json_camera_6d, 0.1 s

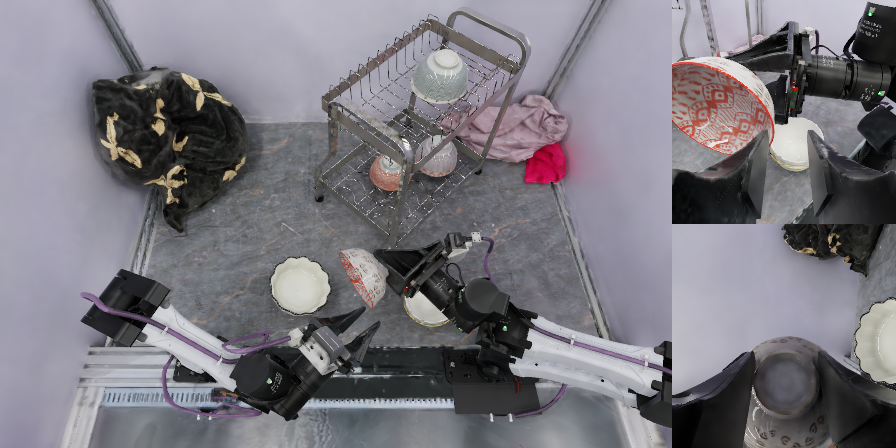R 86 65 753, -67 -67 33, 3 42 91, 51. L 52 163 683, 69 -70 16, 69 58 -43, 31. Camera 954, -3 -50 -87
{"right": {"position": [0.086, 0.065, 0.753], "rotation": [0.741, -0.619, 0.262, 0.027, 0.417, 0.909], "gripper": 0.051}, "left": {"position": [0.052, 0.163, 0.683], "rotation": [-0.205, -0.409, -0.889, 0.690, 0.585, -0.427], "gripper": 0.031}}

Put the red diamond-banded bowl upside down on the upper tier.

{"right": {"position": [0.102, 0.037, 0.746], "rotation": [0.743, -0.628, 0.230, 0.051, 0.396, 0.917], "gripper": 0.010}, "left": {"position": [0.031, 0.169, 0.708], "rotation": [-0.128, -0.420, -0.898, 0.739, 0.564, -0.369], "gripper": 0.032}}
